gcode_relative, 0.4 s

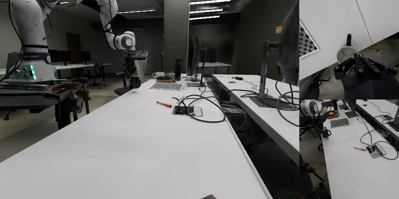R 464 400 122, -1 0 -100, -74 -67 0, 6. Camera 507 -928 288, 8 96 -25, 100 -8 -1

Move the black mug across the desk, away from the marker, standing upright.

G91 G1 X0.4 Y4.4 Z-19.8 A0.0 B0.0 C-0.2 S0.0
